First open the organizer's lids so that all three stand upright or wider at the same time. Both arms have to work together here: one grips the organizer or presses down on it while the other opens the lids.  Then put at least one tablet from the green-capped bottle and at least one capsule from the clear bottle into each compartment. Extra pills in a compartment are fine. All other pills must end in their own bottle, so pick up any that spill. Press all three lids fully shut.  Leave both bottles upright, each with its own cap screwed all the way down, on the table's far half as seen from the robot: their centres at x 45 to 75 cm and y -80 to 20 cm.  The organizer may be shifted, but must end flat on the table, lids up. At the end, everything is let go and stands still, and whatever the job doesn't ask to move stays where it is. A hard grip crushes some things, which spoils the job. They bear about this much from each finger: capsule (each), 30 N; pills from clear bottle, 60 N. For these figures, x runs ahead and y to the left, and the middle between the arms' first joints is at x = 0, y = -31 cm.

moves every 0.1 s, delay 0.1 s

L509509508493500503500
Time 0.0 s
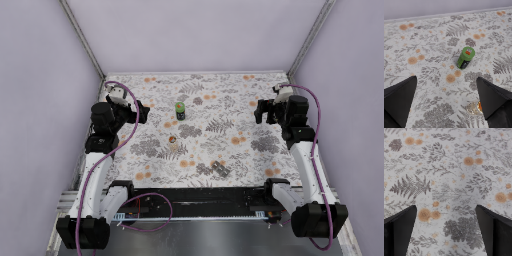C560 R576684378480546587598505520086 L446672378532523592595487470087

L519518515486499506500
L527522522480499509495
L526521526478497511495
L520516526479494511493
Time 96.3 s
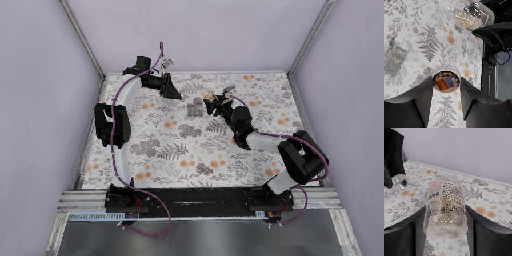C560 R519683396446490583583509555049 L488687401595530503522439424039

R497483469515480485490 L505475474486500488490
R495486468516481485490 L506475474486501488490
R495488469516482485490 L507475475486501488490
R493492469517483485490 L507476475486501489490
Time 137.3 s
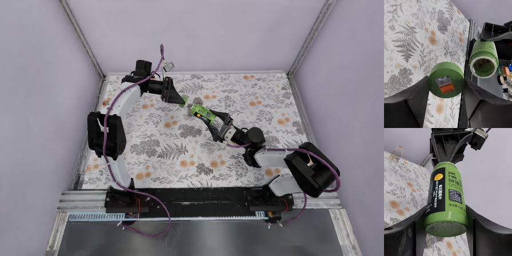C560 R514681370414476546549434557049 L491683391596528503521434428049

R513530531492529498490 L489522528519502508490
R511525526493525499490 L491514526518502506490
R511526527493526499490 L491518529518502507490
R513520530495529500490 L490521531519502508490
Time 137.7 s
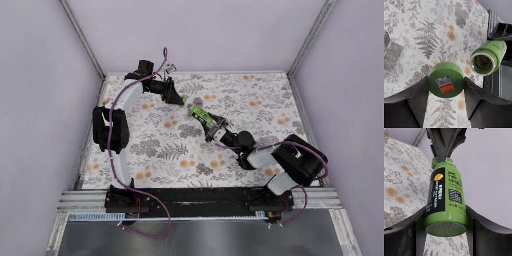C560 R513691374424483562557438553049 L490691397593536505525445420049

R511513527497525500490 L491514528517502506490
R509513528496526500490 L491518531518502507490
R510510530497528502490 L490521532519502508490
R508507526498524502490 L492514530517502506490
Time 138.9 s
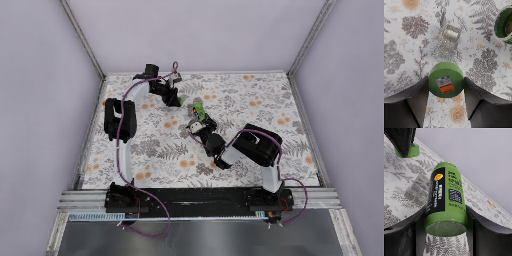C560 R511709389469494595579443522049 L484717416582556515530480407049

R507527518492521498490 L497510537521503506490
R506527516494516497490 L497508535517503504490
R508525513495511497490 L497504532514502501490
R508522512496508497490 L498500531512502500490
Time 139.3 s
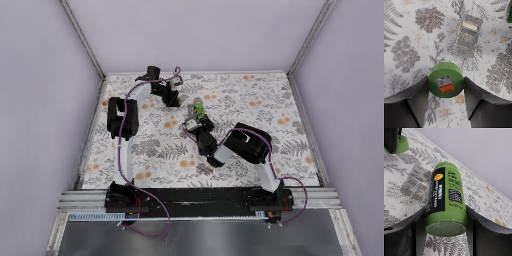C560 R511716392483498598582444513049 L482724422578560519530491405049

R507517512498506498490 L498499527511501499490
R506510512499505500490 L497495524510501498490
R505506511500504500490 L496494522509501498490
R505505510500504500490 L496493522509501498490
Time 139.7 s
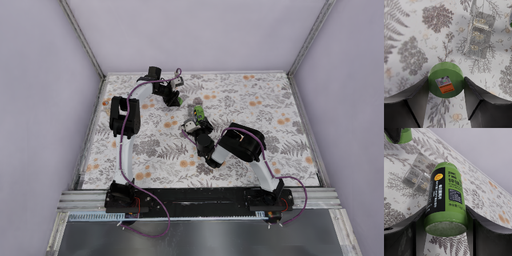C560 R510722393484501599581443513049 L482728425577561520529494405049

R505505511500504500490 L496494523508501498490
R505506511499504500490 L496495521507501498490
R506506511499504500490 L496494521507501498490
R506504510499504500490 L496493517506500498490
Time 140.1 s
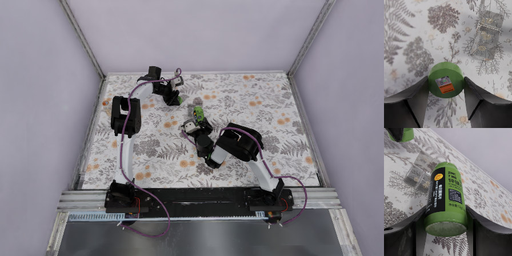C560 R510724393484501599581443513049 L482730428577560521529496404049

R506502510499504500490 L496491514506500498490
R506501510499504500490 L496490512506501498490
R506500510499504500490 L497489512506501498490
R506501510499504499490 L497489512506501498490
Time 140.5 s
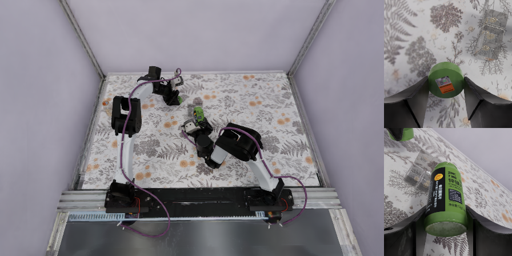C560 R510724393485501599581443513049 L482730429577560521529497404049

R506502508499504499490 L497489512506500497490
R505504504499503498490 L497490511505500497490
R503506500498501497490 L499493507504501498490
R501505499 L502494504503501498490
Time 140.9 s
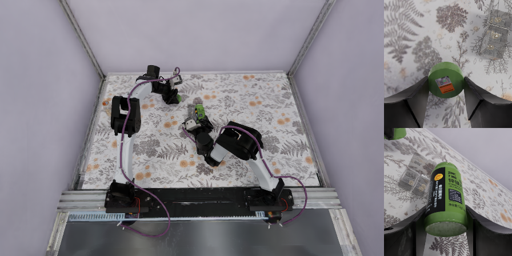C560 R511723396488500599582444510049 L480729431577559524530499405049

R501503500 L504495502502502498490
L505498499
L504499498
L503500498
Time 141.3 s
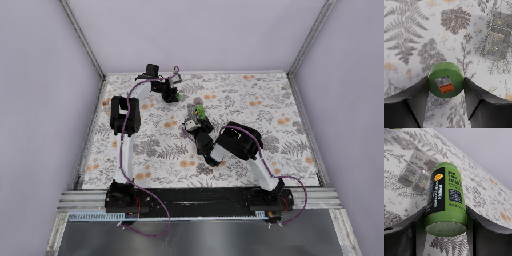C560 R512725396488502599581443511049 L480728433578558525529502404049

L502501498
L502501498
L501502498
L501502499
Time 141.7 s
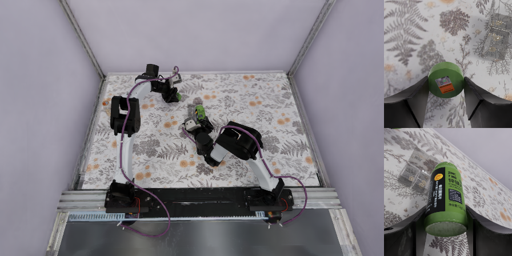C560 R512725396488502599581443511049 L481727432578557524529501404049

hold
L500502499
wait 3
R499497500497500501490
R500496500494500500490
R500495501490500500490
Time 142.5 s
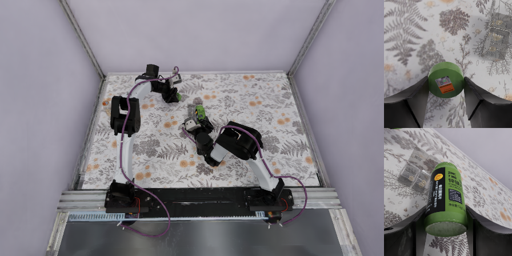C560 R512725396488503599581442512049 L481728432578557524529501404049

R499489502489500502490
R498492502492500503490
R497500501495500502490
R496506500497499501490
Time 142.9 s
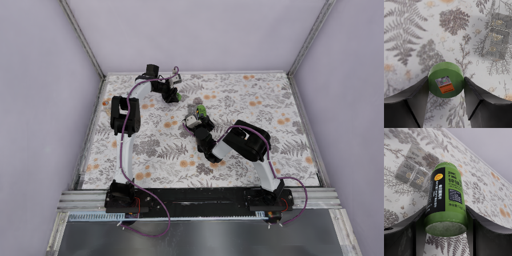C560 R513724396490511599581443515049 L481728432578557524529501404049

R496508500
R496509500
R496512500
R496510500499504520490
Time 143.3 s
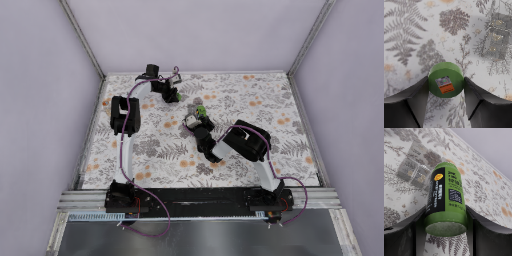C560 R513725396490513599581443516049 L481728432578557524529501404049

R497505501500509540490
R496500501501513558490
R498498501501517566490
R501499501501519570490
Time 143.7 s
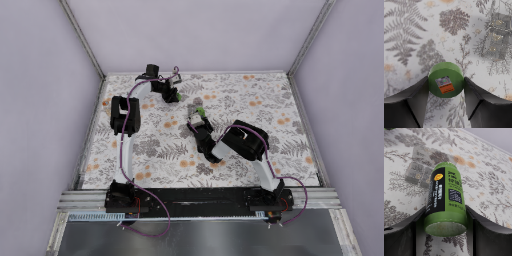C560 R511728396491512599595471512049 L481728432578557524529501404049

R503500500500520571490
R504500500500520572490
R505501499500521572490
R506501499499516552490
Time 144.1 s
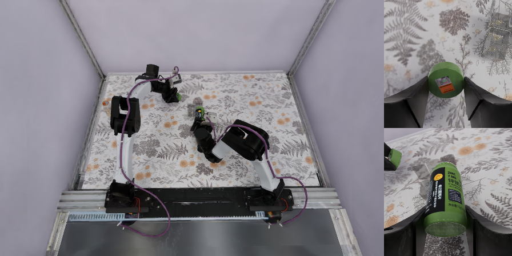C560 R510728397501511599593536495049 L481728432578557524529501404049

R507500498499511533490
R507498498500507516490
R507497498500505508490
R507497498500504504490
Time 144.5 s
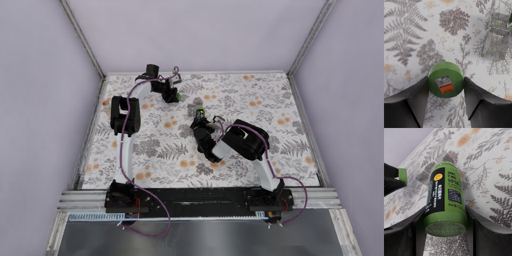C560 R509728397505514599575565487049 L481728432578557524529501404049

R507497498500504502490
R507497498
R505497498
R504499498
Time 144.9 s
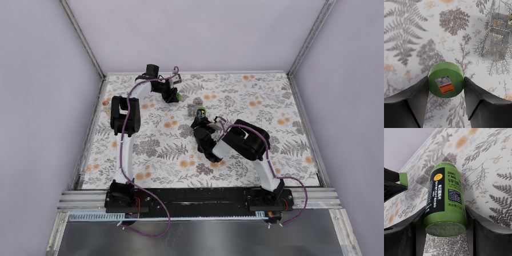C560 R510728397508514599572568485049 L481728432578557524529501404049

R501501498
R500502499
hold
hold
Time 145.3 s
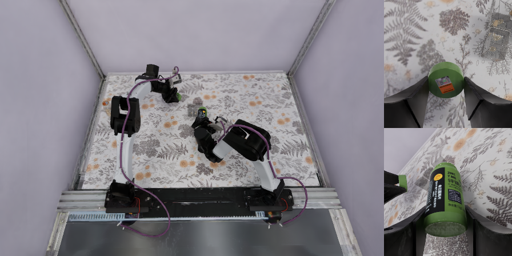C560 R511727396509514599572568484049 L481728432578557524529501404049

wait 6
R499500500500493477490
R498500500500487454490
R497500500500482435490
R496500500500479426490
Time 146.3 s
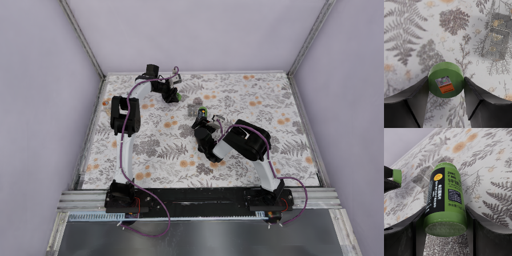C560 R512727396507512599586550488049 L481728432578557524529501404049

R495502500500478421490
R494503500500477418490
R493503500501481439490
R491503501501486462490
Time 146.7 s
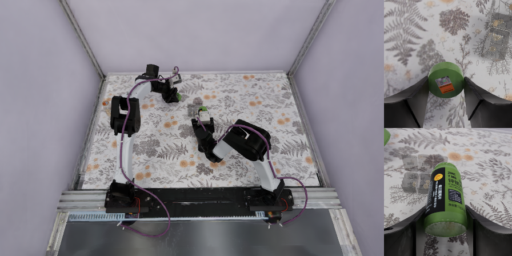C560 R514727396498511599598481505049 L481728432578557524529501404049

R490503501501491481490
R490504501501494491490
R490504501500495496490
R489504500500496499490
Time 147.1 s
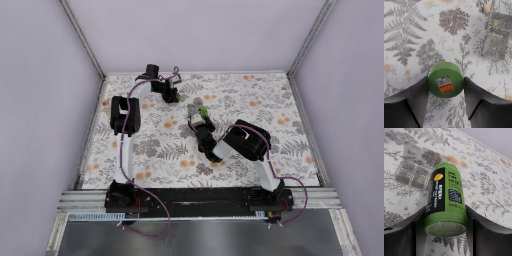C560 R515726396494512599590458511049 L481728432578557524529501404049

R490504501500497500490
R491501501
R494498502
R496495502502500503490
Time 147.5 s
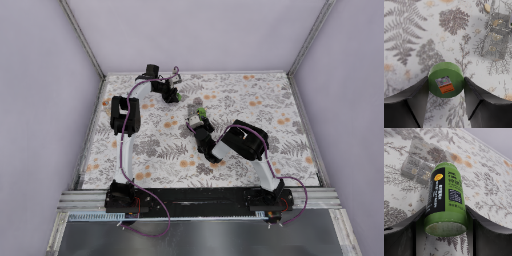C560 R513729396491514599588456514049 L481728432578557524529501404049

R499495501
R500497501
hold
hold
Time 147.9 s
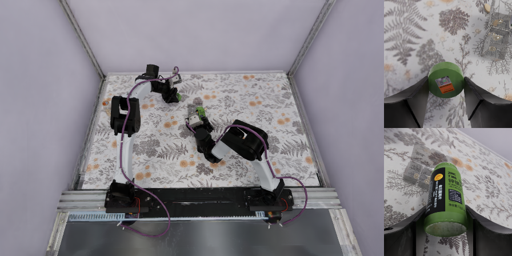C560 R512727396490512599589458514049 L481728432578557524529501404049

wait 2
R501500500498501500490
R501499500497501500490
R500500500497496481490
R501499500498491463490
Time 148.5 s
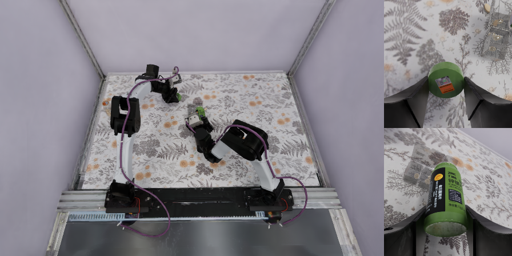C560 R512728396490513599589457514049 L481728432578557524529501404049

R500496500499491466490
R499495499499492475490
R499494499500495487490
R498492500500497493490
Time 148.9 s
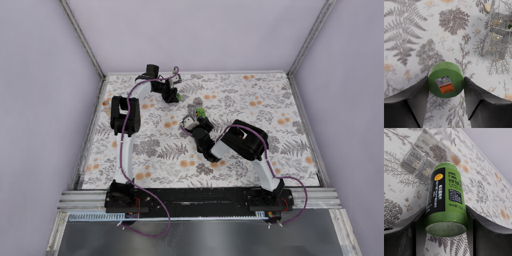C560 R512729397488517598574435520049 L481728432578557524529501404049

R498492500500498496490
R498492500
R498492500
R499493499
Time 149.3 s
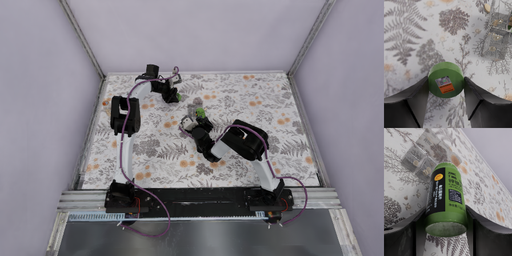C560 R512729397487518598570432522049 L481728432578557524529501404049

R499494500
R499497500
hold
hold
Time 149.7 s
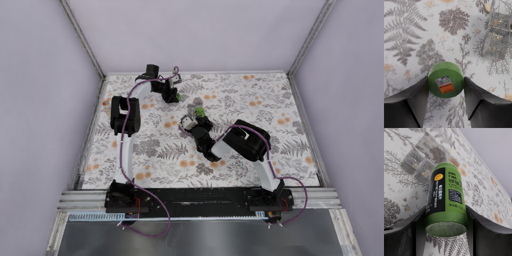C560 R512727396486518597569432522049 L481728432578557524529501404049

hold
R501499501499500501490
R501499501498500501490
R502498501498507523490
R502498502498514546490
R503498502499521566490
R506498503499525576490
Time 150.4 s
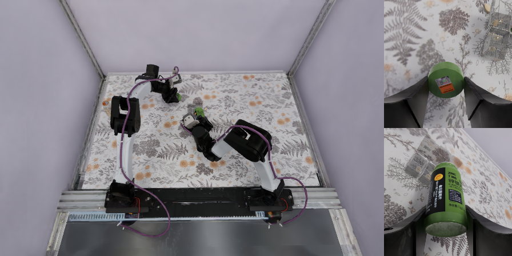C560 R511727396487518597582447521049 L481728432578557524529501404049

R508497503500528581490
R509496503501529584490
R510496503501523563490
R512499502500517540490
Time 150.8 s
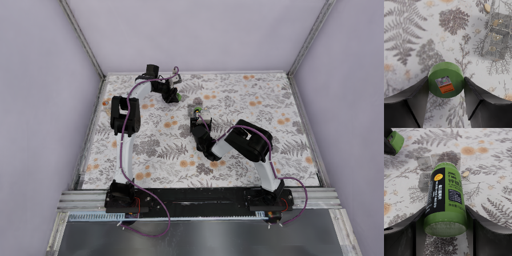C560 R508727396496515599599515502049 L481728432578557524529501404049

R514503501500511520490
R514505501499508509490
R514506501499506504490
R515506501499506502490
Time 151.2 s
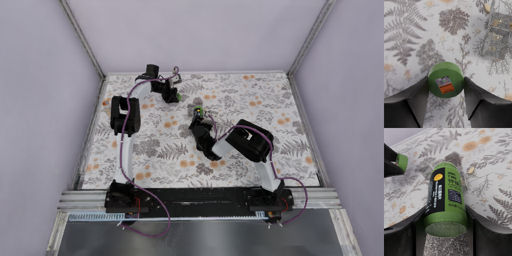C560 R508725396500515599592540494049 L481728432578557524529501404049

R514506500499505500490
R511506499499503498490
R506505498
R502503499
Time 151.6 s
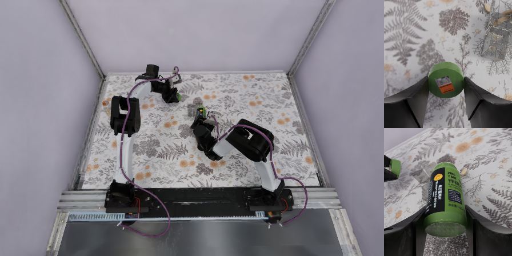C560 R511726397504515599590541490049 L481728432578557524529501404049

hold
hold
hold
R494502499
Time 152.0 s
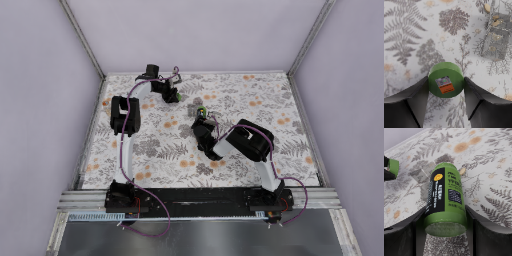C560 R511727397504516599591541490049 L481728432578557524529501404049

R489502498
R485502498
R485501500501499500490
R482500501
R481500502
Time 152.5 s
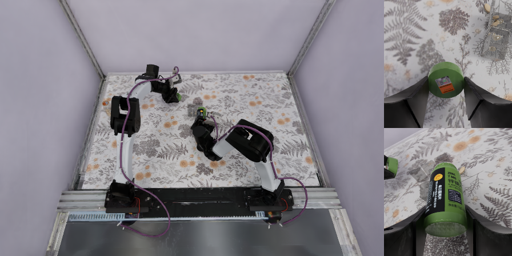C560 R511727396505516599591540489049 L481728432578557524529501404049

R480501502
R479503502
R481506501
R485508501500506520490
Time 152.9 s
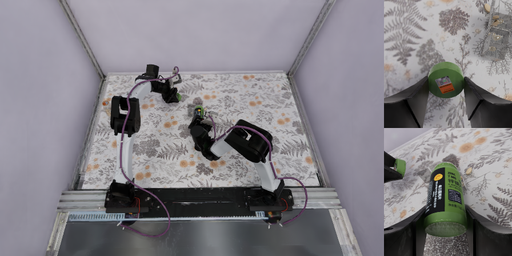C560 R508725396504514599590542490049 L481728432578557524529501404049

R489508501500512541490
R490507501500511539490
R491506501500507528490
R491504501501504515490
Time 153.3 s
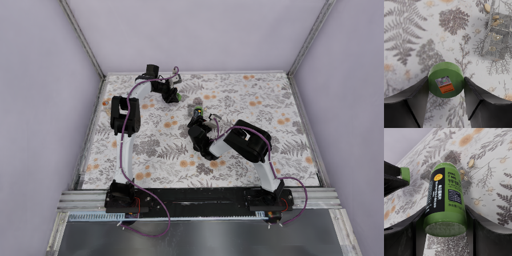C560 R507726396509517598576563483049 L481728432578557524529501404049

R490503501501502508490
R491503502501501504490
R490503501
R491504501
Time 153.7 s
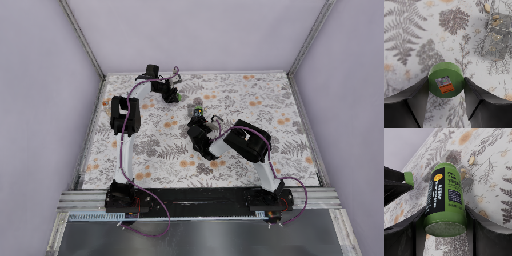C560 R506726396510517598569570481049 L481728432578557524529501404049

R495504500
R498503500
hold
hold
